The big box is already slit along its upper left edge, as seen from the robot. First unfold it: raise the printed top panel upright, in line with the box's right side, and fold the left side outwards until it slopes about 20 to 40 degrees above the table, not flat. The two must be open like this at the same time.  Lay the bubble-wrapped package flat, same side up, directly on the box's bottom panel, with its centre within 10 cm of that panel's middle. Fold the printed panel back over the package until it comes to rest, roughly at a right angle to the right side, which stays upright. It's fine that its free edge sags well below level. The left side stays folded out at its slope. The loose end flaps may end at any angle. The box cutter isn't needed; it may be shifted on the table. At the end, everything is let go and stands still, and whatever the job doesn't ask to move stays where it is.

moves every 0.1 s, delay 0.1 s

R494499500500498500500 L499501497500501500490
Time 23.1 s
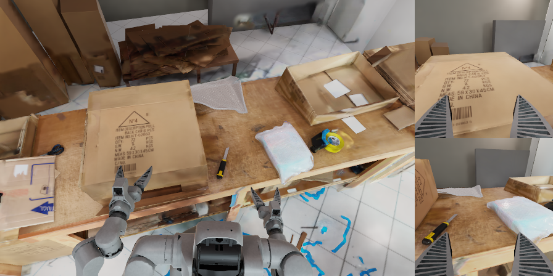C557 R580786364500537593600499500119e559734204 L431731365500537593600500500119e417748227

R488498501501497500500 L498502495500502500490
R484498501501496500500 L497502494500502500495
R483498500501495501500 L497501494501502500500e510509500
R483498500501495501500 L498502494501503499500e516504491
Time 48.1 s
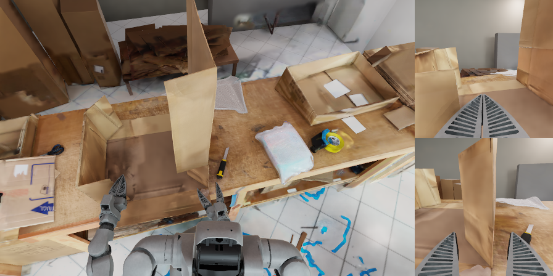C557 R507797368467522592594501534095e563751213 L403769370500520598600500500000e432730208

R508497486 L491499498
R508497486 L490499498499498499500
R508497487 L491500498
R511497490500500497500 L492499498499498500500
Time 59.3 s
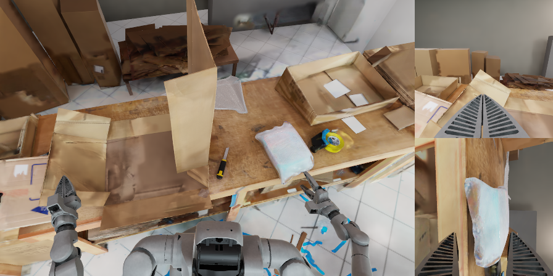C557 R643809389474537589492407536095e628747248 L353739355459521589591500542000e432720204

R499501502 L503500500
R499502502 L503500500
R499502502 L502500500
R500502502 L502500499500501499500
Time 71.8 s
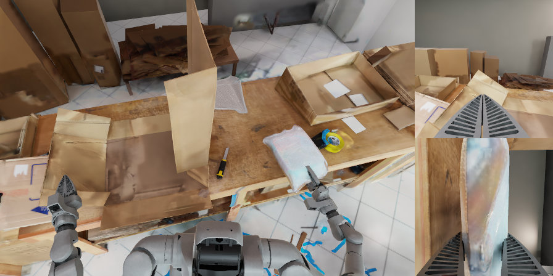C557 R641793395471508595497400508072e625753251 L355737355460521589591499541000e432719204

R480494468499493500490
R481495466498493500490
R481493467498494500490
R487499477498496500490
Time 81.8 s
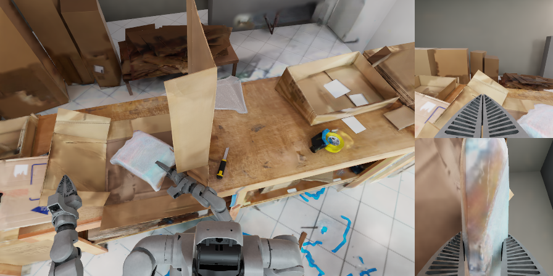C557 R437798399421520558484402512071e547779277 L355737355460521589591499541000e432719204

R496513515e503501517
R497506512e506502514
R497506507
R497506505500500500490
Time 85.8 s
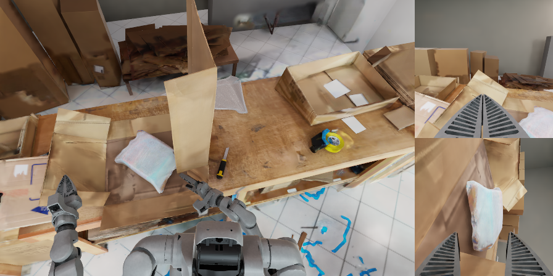C557 R475799376425536556471407522089e576780254 L355737355460521589591499541000e432719204

R524495478
R527496474500498500500
R517500480
R517500480
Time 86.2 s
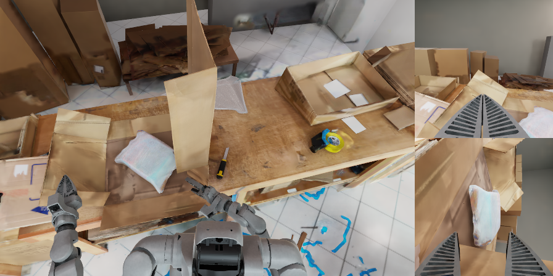C557 R483796369424534555473406521089e584776247 L355737355460521589591499541000e432719204

R524495477500499500500
R526495473501498500500
R516500478
R517498480499498500495
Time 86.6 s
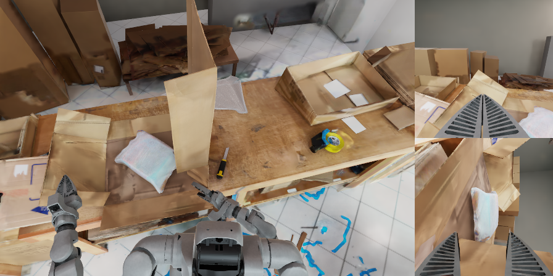C557 R492792362423533555473406519089e591770239 L355737355460521589591499541000e432719204

R525492481500498501495
R527492477
R517498481499498500500
R524490484500498502500
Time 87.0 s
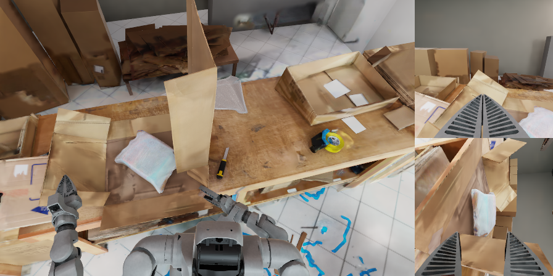C557 R501788356422531554475405518084e599763233 L355737355460521589591499541000e432719204

R540478486501498503500
R542475489501497503491e531473493
R540474496501497503491
R539472507502498503490
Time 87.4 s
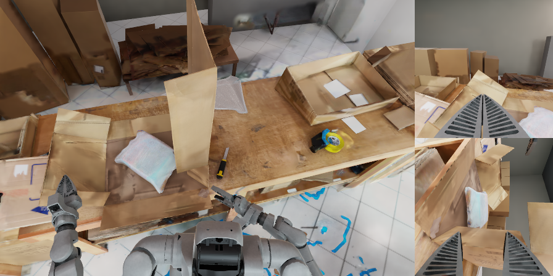C557 R519774355419524554481403513074e608756231 L355737355460521589591499541000e432719204

R536470514502498504495
R530466521503498505493
R525461526504499505495
R516457530505499505495
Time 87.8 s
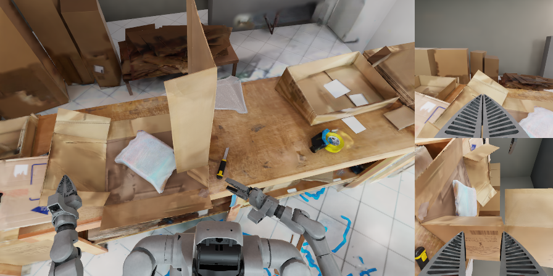C557 R532759363417514554489401509063e618753239 L355737355460521589591499541000e432719204

R508456532505499505500
R498455535505499505500
R490455537506500506500
R484455536506500506500
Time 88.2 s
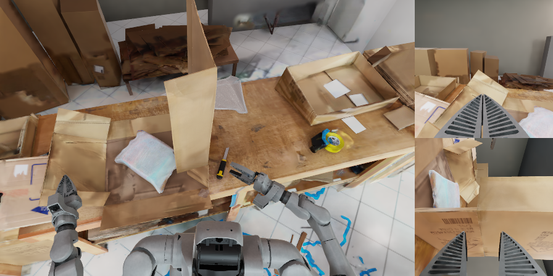C557 R531741375416503554498400503061e625754253 L355737355460521589591499541000e432719204

R482454535505500505500
R482452532505500505500
R483449528505500505500
R484445523505500504500
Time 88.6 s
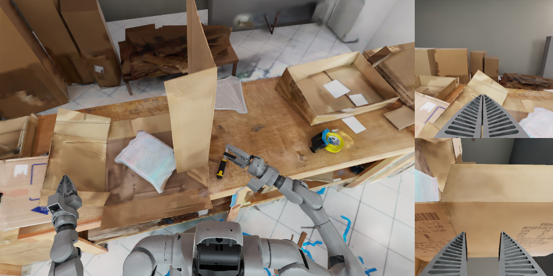C557 R524723388416492554508400498061e630753270 L355737355460521589591499541000e432719204

R485443520505500503500
R486442515505500503500
R487441512504500503500
R490448508503500502500
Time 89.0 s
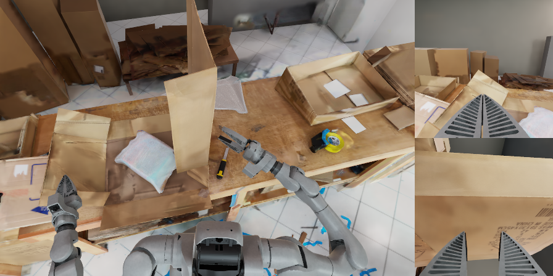C557 R518701394417484553515401494061e633748284 L355737355460521589591499541000e432719204

R492456505503501500500
R495477502e499497515
R498493501e497504507
R501498501
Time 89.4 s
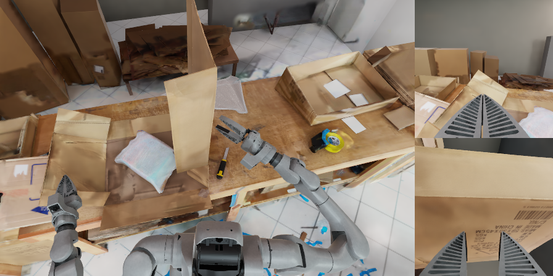C557 R516689395417482553516402491061e634744291 L355737355460521589591499541000e432719204

R501501502
R501502502
R501502502
R501502502
hold
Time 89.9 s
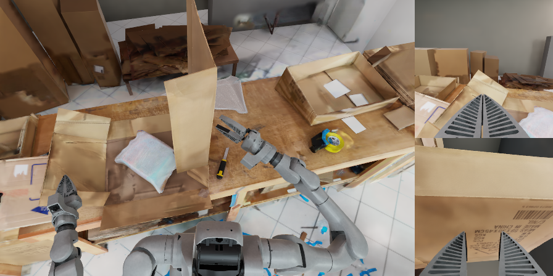C557 R516689396417483553515402491061e634744292 L355737355460521589591499541000e432719204

hold
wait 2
L528496518502507500500e498505502
L603483558509525499500e492520508
L688456583518543499500e486536516
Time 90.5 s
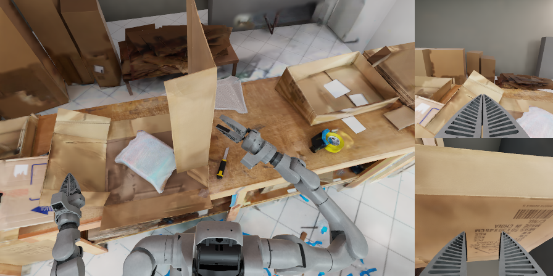C557 R516689396417483553515402491061e634744292 L373736365475518595596496526000e431722205

L631460550514529500500e490526512
L642443525517531501500e490527515
L602460514512522501500e493520511
L618446498515526502500e492522514
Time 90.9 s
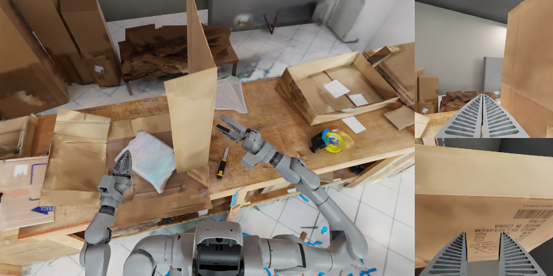C557 R516689396417483553515401491061e634744292 L432718380519497598598495481000e427732211

L608453489514524502500e493520513
L562469490509513501500e496511508
L512491497502502501500
L500498500
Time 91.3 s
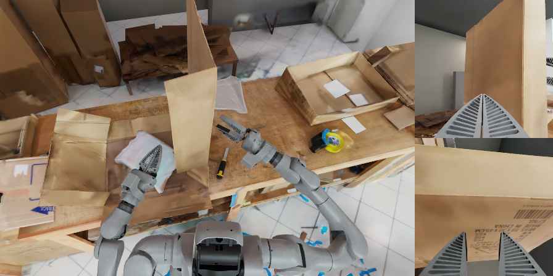C557 R516689396417483553515401491061e634744292 L459706376538486591592500461000e425737214

hold
hold
R491499497
R481499495
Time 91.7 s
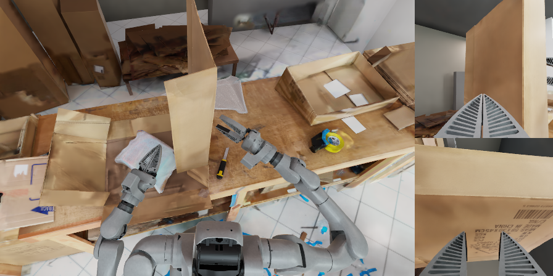C557 R515690395417484553514401492061e634745293 L459706376538486591592500461000e425737214

R476496494501500501500e495505513
R474494493e491509517
R473491492
R472491492
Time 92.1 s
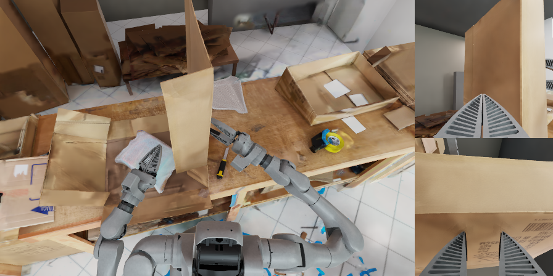C557 R502692392417484553515401493061e631746299 L459706376538486591592500461000e425737214

R474490493503501501500
R476489494503501501500
R494503498
R512516503500500500500
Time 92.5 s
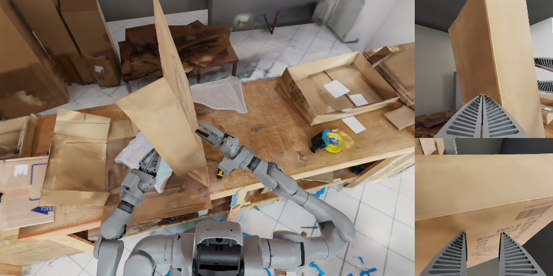C557 R495691391417482553515402490061e630748303 L459706376538486591592500461000e425737214

R511521504
R511526504497500499500e502505481
R515527505498500499500e502507477
R517535506
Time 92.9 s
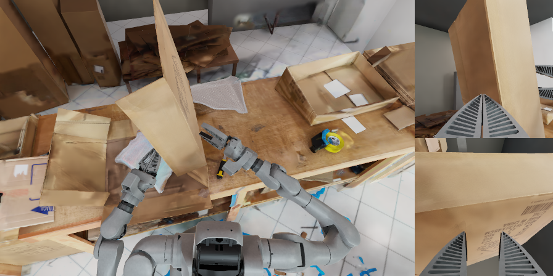C557 R500701392417485553513401491061e632747296 L459706376538486591592500461000e425737214

R512524504498500499500
R511525503
R513528504499500499500e498509483
R514536505498501498500e496511482
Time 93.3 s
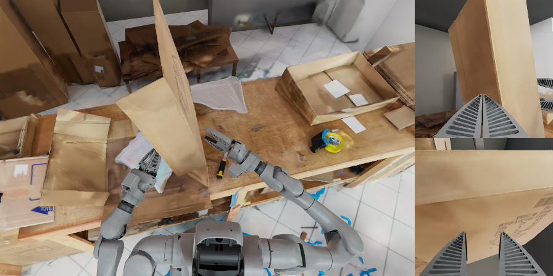C557 R505712394416487553510401492061e632748289 L459706376538486591592500461000e425737214

R510523504
R508522503498500500500
R509527504499500499500
R509535504
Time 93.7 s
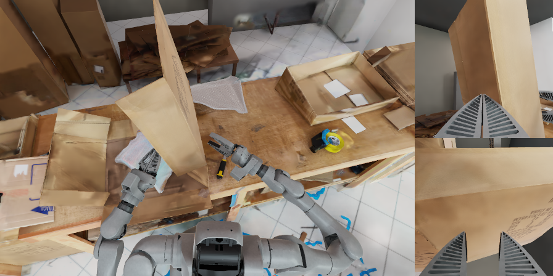C557 R509723396416490554508401494061e631751285 L459706376538486591592500461000e425737214

R506524502e496508492
R504523502498500499500e495509493
R503530502
R503537503498500499500
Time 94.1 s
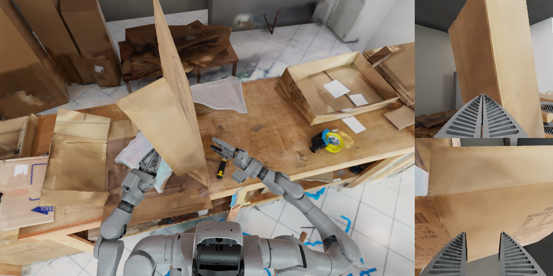C557 R511735397416493554506400495061e630753282 L459706376538486591592500461000e425737214

R503522502
R502520502499500500500
R500529502499500499500
R499533503
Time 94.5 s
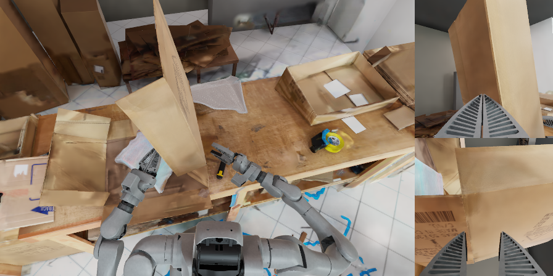C557 R511748397416496553503400498061e628756280 L459706376538486591592500461000e425737214

R500518503500501500500
R500517503499501500500
R499522502
R499522503500500500500
